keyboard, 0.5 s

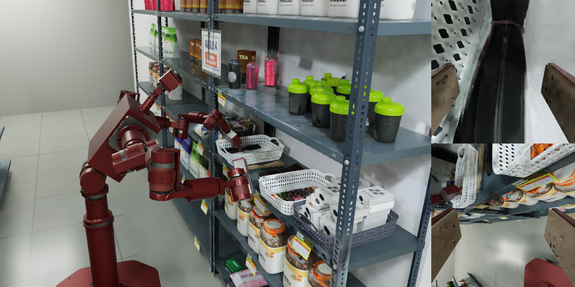R 128 665 1389, 21 50 84, 21 81 -54, 60. L 124 778 2073, 41 81 42, 54 15 -83, 58. Base. Head -10 51. Camera 814, 0 34 94, 100 0 0

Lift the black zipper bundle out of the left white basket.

L> f12 w3 j1 x54
